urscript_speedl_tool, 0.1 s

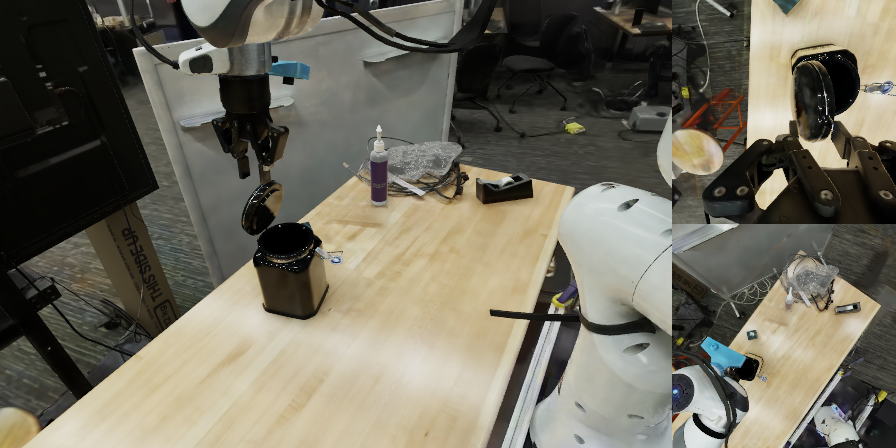R -161 310 598, -8 100 -5, 88 5 -47, 37. Camera 599, -4 58 81, 100 6 0

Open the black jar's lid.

speedl(in_tool([0.003, -0.065, -0.006, -0.63, 0.01, 0.01]), a=5)
rq_move(146)
